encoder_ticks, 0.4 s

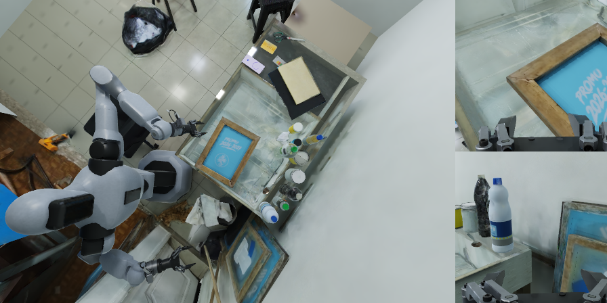R joints -98 62 72 135 41 -35 -28, 417 -331 197, 94 25 -24, 26 -97 0, 90. L joints 141 -10 -101 -137 -129 12 -66, 407 399 127, 62 22 -75, 44 -89 10, 63. Camera 565 200 1227, -1 6 -100, 100 8 0
938,2754,2871,3579,2515,1654,1732,90,3650,1930,898,491,586,2190,1298,63

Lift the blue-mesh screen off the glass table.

938,2754,2871,3579,2515,1654,1732,90,3659,2253,923,605,431,1836,1076,63
